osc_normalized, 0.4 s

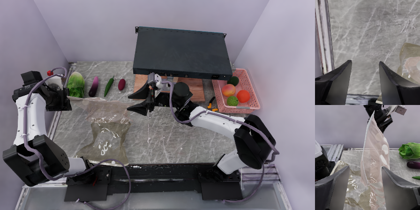R 228 95 297, -1 99 14, 100 1 -1, 50. L 279 421 168, 49 1 -87, 3 -100 0, 44. Camera -122 8 855, 52 -3 -86, -2 -100 2

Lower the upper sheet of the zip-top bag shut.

[-0.001, -0.002, 0.003, -0.001, 0.000, 0.000, 1.00, 0.000, 0.000, 0.000, 0.000, 0.000, 0.000, 0.01]
